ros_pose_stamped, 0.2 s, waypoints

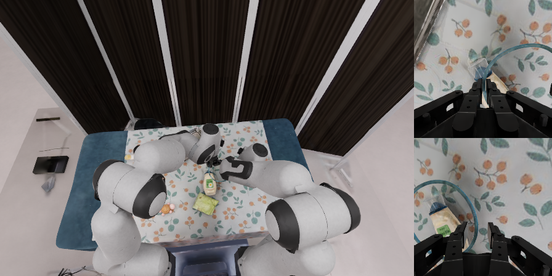R 400 -161 117, 11 25 -96, -42 -86 -28, 30. L 461 -45 125, 0 1 -100, -43 -90 -1, 6. Camera -91 -13 1201, 56 -2 -83, -4 -100 -1
right_pose: {position: {x: 0.3997, y: -0.1608, z: 0.1175}, orientation: {x: -0.965, y: 0.221, z: -0.028, w: 0.137}}
right_gripper: {position: 0.0300}
left_pose: {position: {x: 0.4612, y: -0.0448, z: 0.1250}, orientation: {x: -0.975, y: 0.221, z: 0.002, w: 0.003}}
left_gripper: {position: 0.0064}

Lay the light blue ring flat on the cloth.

right_pose: {position: {x: 0.4017, y: -0.1608, z: 0.1184}, orientation: {x: -0.966, y: 0.219, z: -0.032, w: 0.137}}
right_gripper: {position: 0.0302}
left_pose: {position: {x: 0.4612, y: -0.0446, z: 0.1253}, orientation: {x: -0.975, y: 0.221, z: 0.002, w: 0.003}}
left_gripper: {position: 0.0000}
